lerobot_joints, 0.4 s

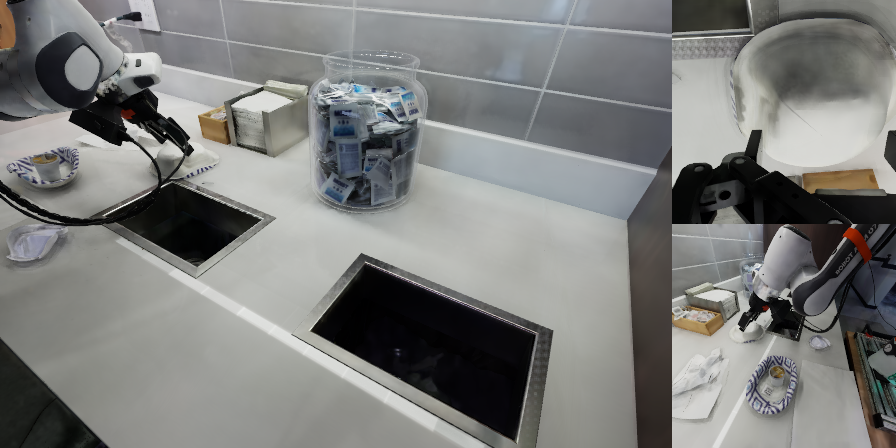R joints 11 19 -4 -131 -20 180 27, 635 115 45, 48 5 -88, -2 100 5, 87. Camera 233 -598 389, 66 45 -60, 58 -82 1
{"j1.pos": 11.5, "j2.pos": 19.5, "j3.pos": -3.7, "j4.pos": -131.1, "j5.pos": -19.5, "j6.pos": 180.0, "j7.pos": 26.9, "grip.pos": 100}

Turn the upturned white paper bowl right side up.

{"j1.pos": 11.9, "j2.pos": 22.5, "j3.pos": -4.5, "j4.pos": -129.1, "j5.pos": -19.7, "j6.pos": 182.3, "j7.pos": 27.1, "grip.pos": 100}
